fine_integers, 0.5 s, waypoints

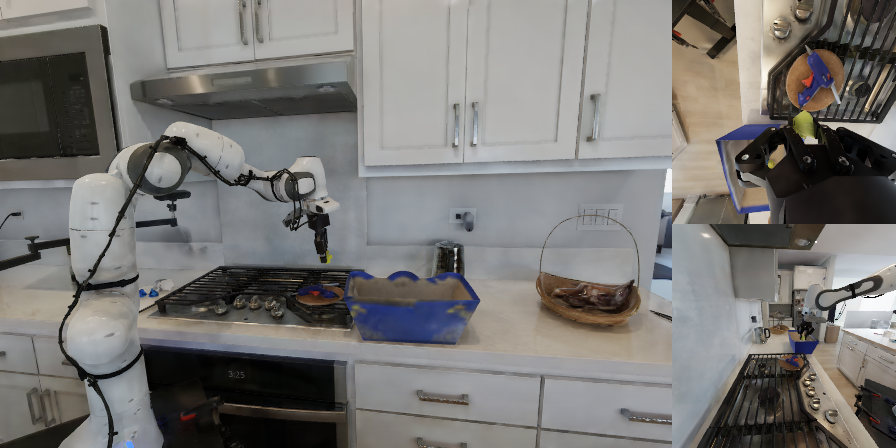R 612 118 220, 14 3 -99, 62 78 11, 30. Camera 51 -812 519, 54 82 -17, 83 -55 -3
61168,11811,22043,9981,28499,1134,3012

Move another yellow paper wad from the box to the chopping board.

46464,26601,19284,2076,29717,1749,0
